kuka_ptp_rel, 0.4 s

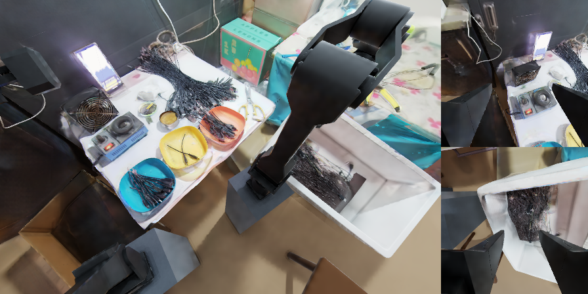R joints -78 88 63 -67 1 -84, 49 -438 85, -2 2 -100, 10 -99 -3, 48. L joints -1 70 74 -43 1 0, 355 180 281, 77 -3 -64, -3 -100 1, 86. Camera -68 -3 509, 42 -28 -87, -55 -83 0

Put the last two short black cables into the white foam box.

R: PTP_REL {A1 27.25, A2 -7.34, A3 -4.53, A4 -2.67, A5 -0.10, A6 26.26}
R: GRIP(48.2)
